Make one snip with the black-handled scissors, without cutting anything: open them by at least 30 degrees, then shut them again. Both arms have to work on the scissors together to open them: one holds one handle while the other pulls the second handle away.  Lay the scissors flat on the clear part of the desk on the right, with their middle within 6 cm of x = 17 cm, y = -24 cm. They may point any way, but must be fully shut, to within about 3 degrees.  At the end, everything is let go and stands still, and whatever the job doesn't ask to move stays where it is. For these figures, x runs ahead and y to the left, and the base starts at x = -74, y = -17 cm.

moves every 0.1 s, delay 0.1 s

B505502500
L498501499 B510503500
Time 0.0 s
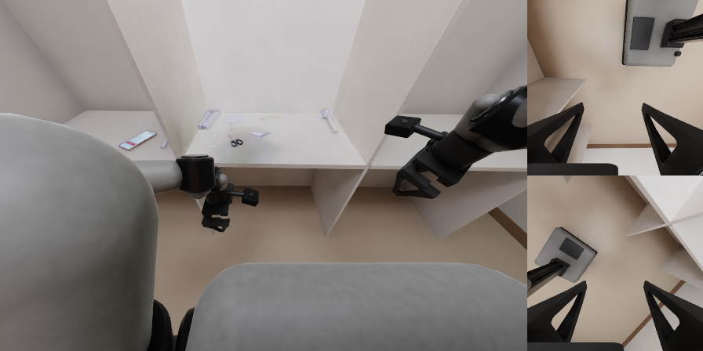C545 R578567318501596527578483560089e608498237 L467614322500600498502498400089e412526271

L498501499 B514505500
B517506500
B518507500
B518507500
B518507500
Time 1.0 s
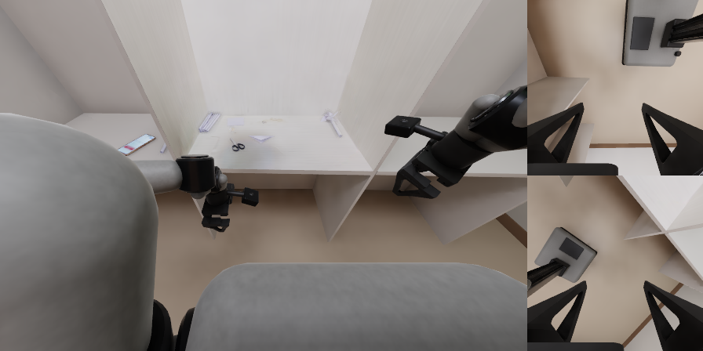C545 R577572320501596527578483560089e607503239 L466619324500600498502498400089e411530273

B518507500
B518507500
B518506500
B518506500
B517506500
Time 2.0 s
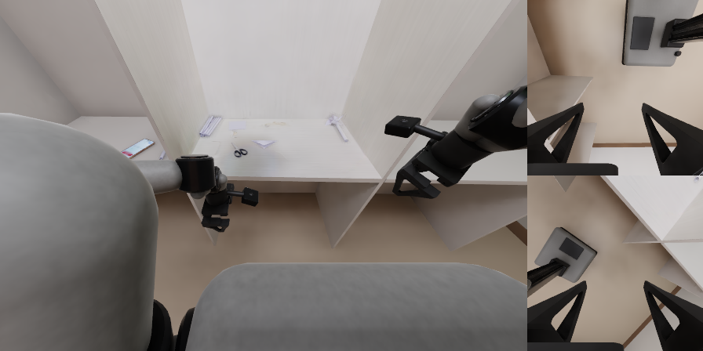C546 R578570317501596527578483560089e608501236 L467617322500600498502498400089e412528271

B518506500
B518506500
B518507500
B518507500
B518507500
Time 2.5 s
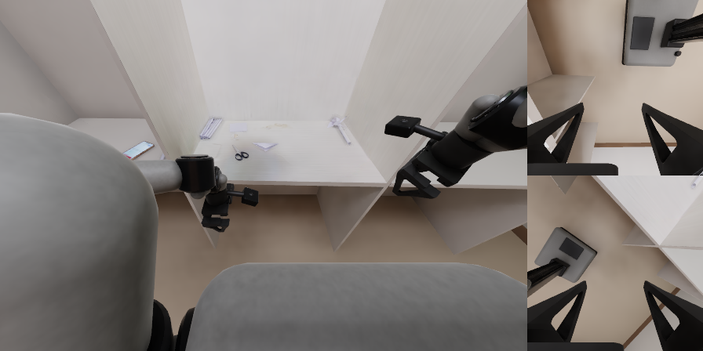C546 R581573316501596527578483560089e611503235 L470619320500600498502498400089e415531269

B518507500
B518507500
B518506500
B518506500
B518506500
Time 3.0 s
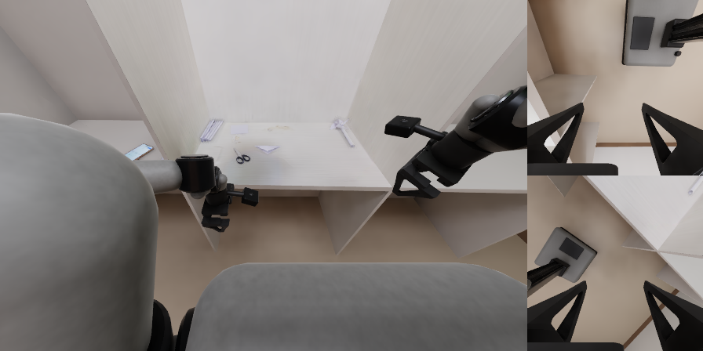C546 R581571316501596527578483561089e612502236 L470618320500600498503498400089e416529268

B518507500
B518507500
B518507500
B518507500
B518506500
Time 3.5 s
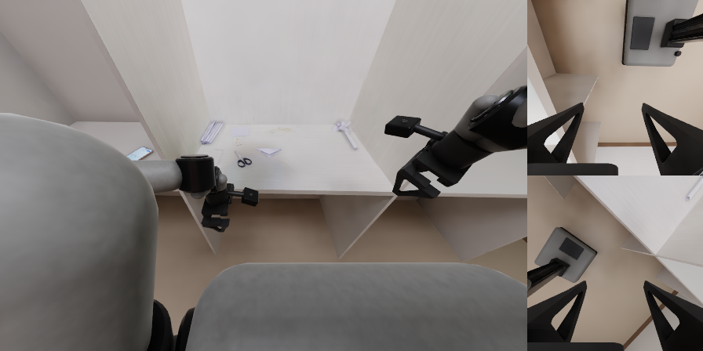C546 R579572314501596527578483560089e609502233 L468618318500600498502498400089e413530267

B518506500
B518506500
B518507500
B518507500
B518507500
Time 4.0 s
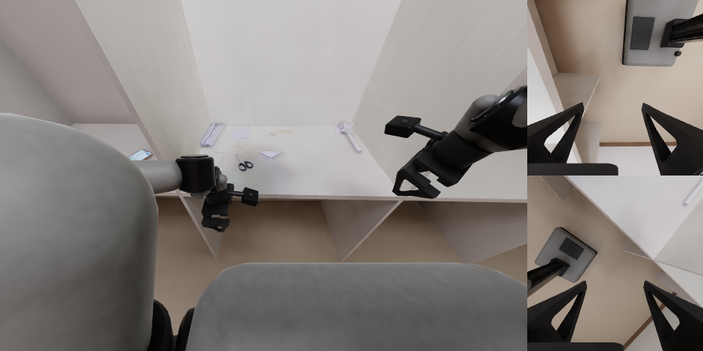C546 R583565314501596527578483560089e613496233 L472612319500600498502498400089e417523267

B518507500
B518507500
B517507500
B517506500
B517506500
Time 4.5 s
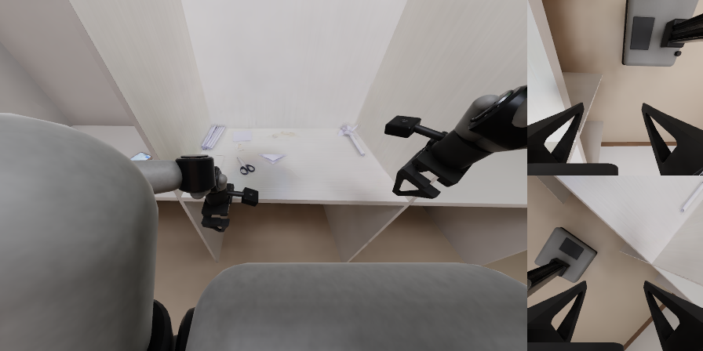C545 R579569316501596527579483559089e608500234 L468616321500600498501498400089e413527271

B518506500
B518507500
B518507500
B518507500
B518506500
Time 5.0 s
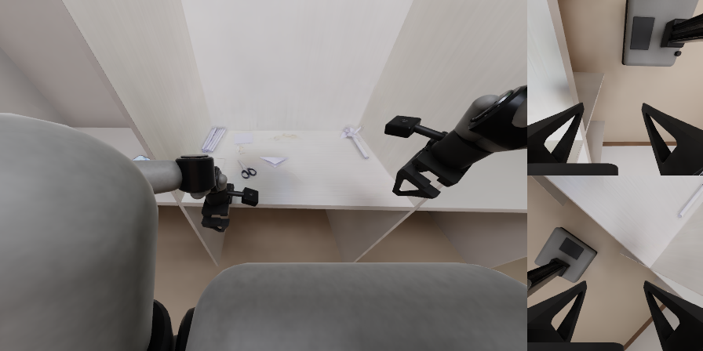C546 R584568319501596527578483560089e614498238 L473614323500600498502498400089e418526271

B513505500
B509503500
hold
hold
hold
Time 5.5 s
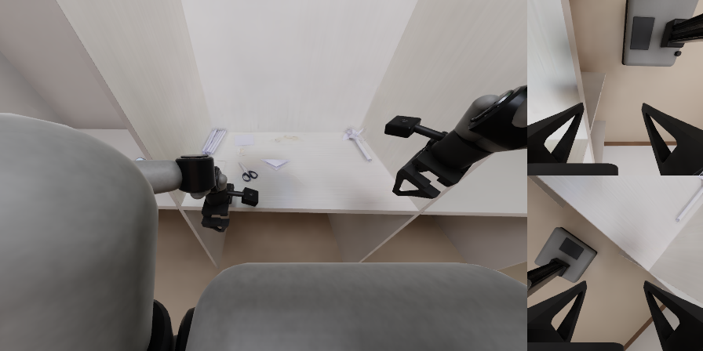C545 R583571314501596527578483560089e614502235 L472618318500600498502498400089e418529267

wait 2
R490505506501500501495
R480509512502501503495
R471514517503501504490
R469516517502501504493
R472515515502500504500
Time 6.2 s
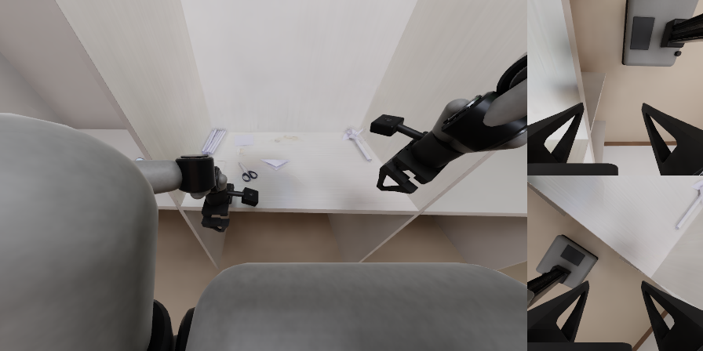C545 R574575320498595532580483558077e613503242 L472618318500600498502498400089e418529267

R472514516502500504492e493499526
R472515516502501504492e486492525
R470507521505500503495
R468504524506499503493
R470509520504500503493
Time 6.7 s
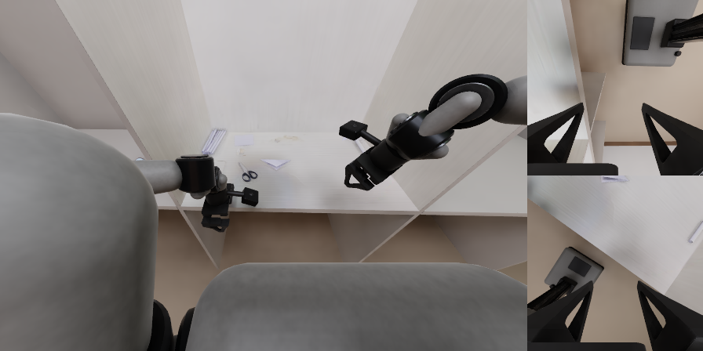C545 R560583328490593535582488556066e608500256 L472618318500600498502498400089e418529267

R470509519504500503500
R470509519504500503492
R469510520504500503492
R470511518504500502500e467488527
R470512518504500502493e466490526
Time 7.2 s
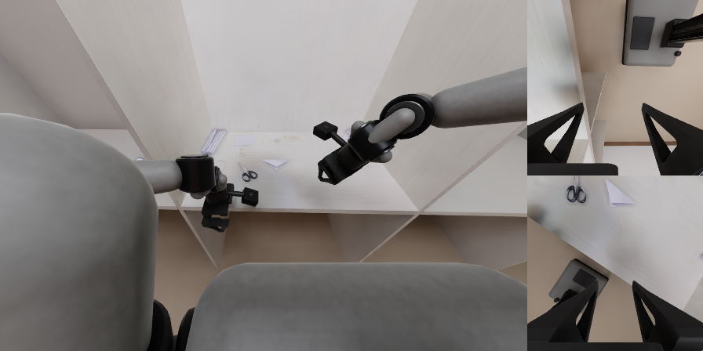C545 R546588336485590540584490554053e597495267 L472618318500600498502498400089e418529267

R469511519504500503493
R469511518503500504500
R471515516502501503493
R472517516502501503493e471504525
R471516515503500503495
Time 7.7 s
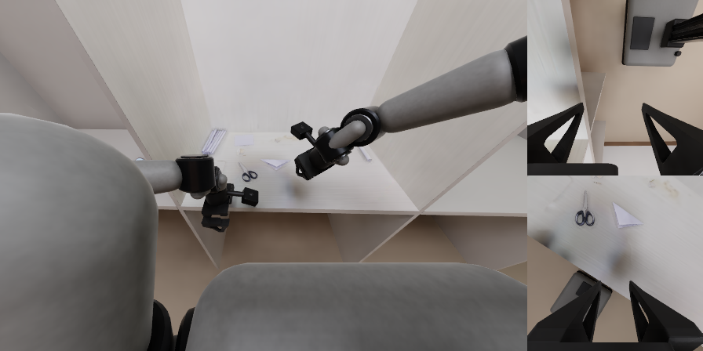C545 R532593345480586546585492552041e583494279 L472618318500600498502498400089e418529267

R471516516503501504493
R472518516502501504493
R473517516502501503500
R472518516502501503494
R471518516503501503494
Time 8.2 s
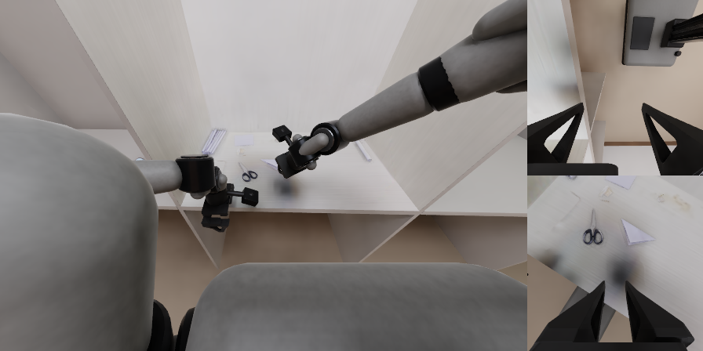C545 R516600355474582552586495551029e570501291 L472618318500600498502498400089e418529267

R474520515503501503500
R474520515503501503496
R477520515502501503500
R480518512502501503500
R484514509501501503500
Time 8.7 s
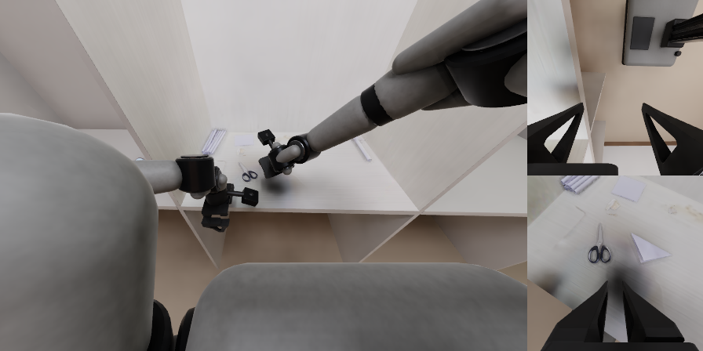C545 R504609363470577556587498549022e561509298 L472618318500600498502498400089e418529267

R488512507501501502500
R491511507
R492509505501501502500
R494507504
R495506504
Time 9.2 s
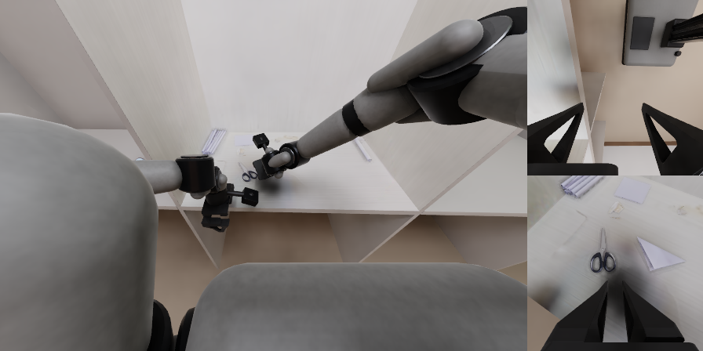C545 R500613366468575558588500548022e557515301 L472618318500600498502498400089e418529267

R496505504
R496505503501500501500
R495505503
R495504503
R496503502
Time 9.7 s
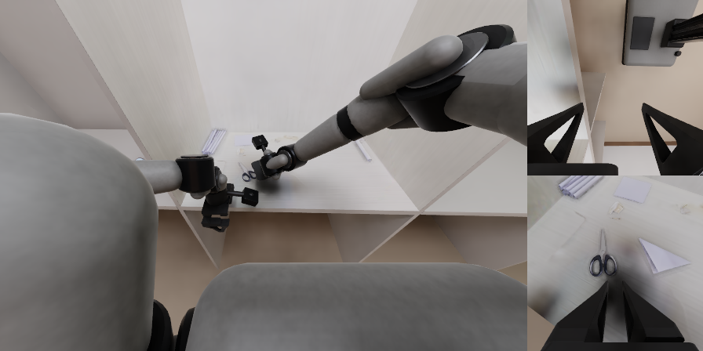C545 R499615368468575558588501547022e557517302 L472618318500600498502498400089e418529267

R498502501
hold
hold
hold
R494507510
R491513519501501500500
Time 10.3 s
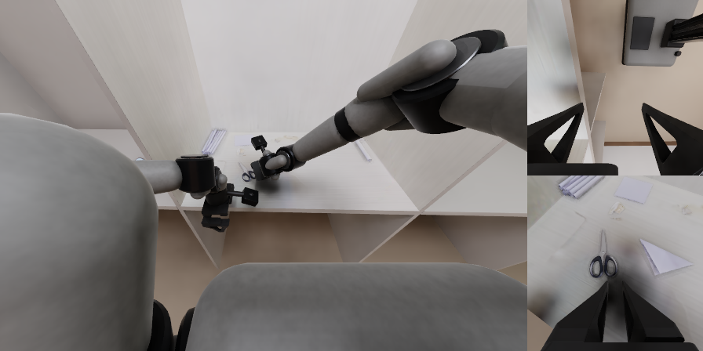C545 R498616370469574559588500547022e555520303 L472618318500600498502498400089e418529267

R492513514
R490513506e499520506
R491512507e501521505
R497513509
R500512508499502500500
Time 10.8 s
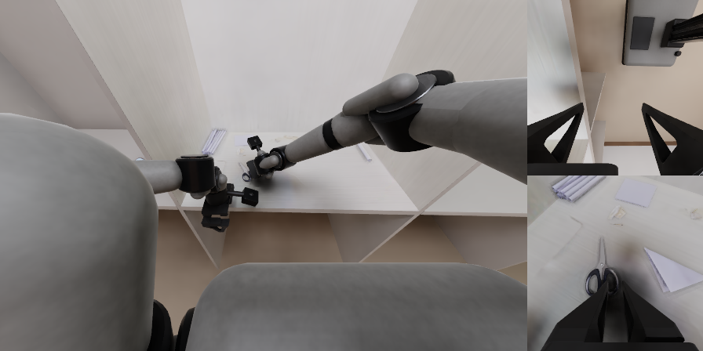C545 R495622377469574560589500546022e553528305 L472618318500600498502498400089e418529267

R496508504
R495507501
R496506499
R498506499
R498506500
